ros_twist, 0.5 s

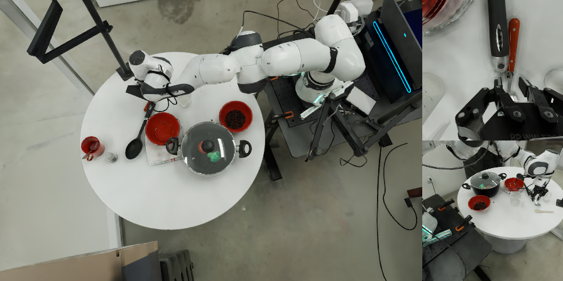R 703 -265 15, -2 0 -100, 75 -67 -1, 38. Camera 626 450 1430, -8 -26 -96, -95 31 0

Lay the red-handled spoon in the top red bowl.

twist: {linear: {x: -0.001, y: 0.000, z: -0.004}, angular: {x: 0.00, y: 0.00, z: 0.00}}
gripper: {position: 0.038}
